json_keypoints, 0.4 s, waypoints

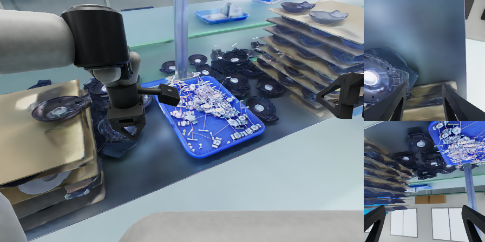R 324 -243 262, 77 4 -63, -3 100 4, 89. L 348 172 147, 0 1 -100, -98 -19 0, 42. Base. Camera 64 60 466, 70 -1 -72, 0 -100 0
{"right": {"points": [230.8, -248.8, 337.7, 325.2, -297.9, 259.9, 322.1, -189.0, 263.8]}, "left": {"points": [348.6, 170.8, 266.6, 317.7, 165.9, 146.6, 379.0, 177.5, 146.6]}, "base": [0.0, 0.0, 0.000]}

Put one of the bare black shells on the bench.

{"left": {"points": [349.0, 171.1, 266.5, 317.7, 166.3, 146.7, 378.7, 178.7, 146.4]}, "base": [8.7, 18.2, -0.033]}
